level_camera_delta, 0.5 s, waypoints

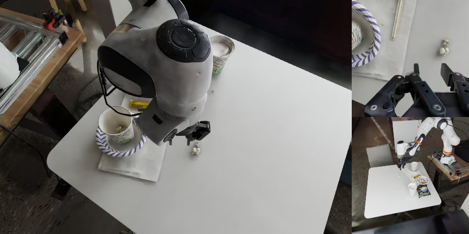R 14 548 213, 1 100 -1, 100 -1 -1, 42. Camera 653, 1 89 46, 100 -1 0

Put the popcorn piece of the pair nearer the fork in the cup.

R538530487501506501501
